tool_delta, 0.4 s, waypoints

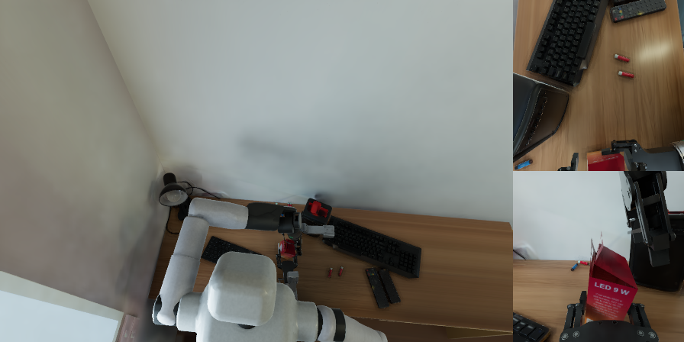R 172 1298 393, -4 3 100, 100 4 4, 53. L 224 1214 407, 28 96 2, -7 4 -100, 70. Camera 1362, 2 84 54, 100 -3 0

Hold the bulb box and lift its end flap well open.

R500500500500500500497 L503498459500501500501
